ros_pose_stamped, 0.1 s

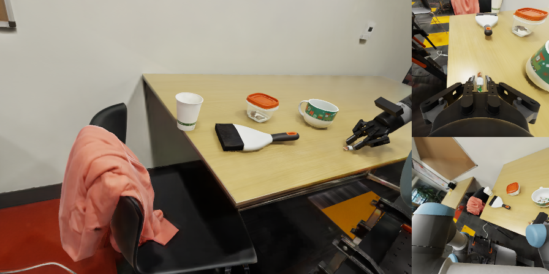R 381 -415 31, 33 62 -71, 88 -47 0, 27. Camera 191 536 421, 60 -61 -51, -63 -76 16
pose: {position: {x: 0.3809, y: -0.4145, z: 0.0306}, orientation: {x: -0.793, y: -0.476, z: -0.326, w: 0.195}}
gripper: {position: 0.0274}

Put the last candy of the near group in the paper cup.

pose: {position: {x: 0.3809, y: -0.4146, z: 0.0237}, orientation: {x: -0.793, y: -0.475, z: -0.327, w: 0.195}}
